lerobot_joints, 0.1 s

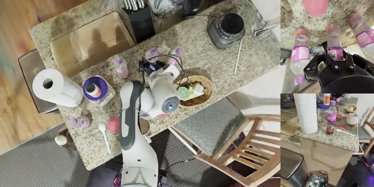R joints 2 23 7 -96 47 160 -46, 806 127 160, 64 37 -67, -31 93 21, 59. Camera 487 80 1079, 16 5 -99, 28 -96 0
{"j1.pos": 2.3, "j2.pos": 23.4, "j3.pos": 6.6, "j4.pos": -96.5, "j5.pos": 46.7, "j6.pos": 159.7, "j7.pos": -46.1, "grip.pos": 68}

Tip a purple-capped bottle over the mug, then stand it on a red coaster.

{"j1.pos": -1.2, "j2.pos": 13.1, "j3.pos": 7.8, "j4.pos": -107.3, "j5.pos": 53.8, "j6.pos": 152.9, "j7.pos": -46.0, "grip.pos": 22}
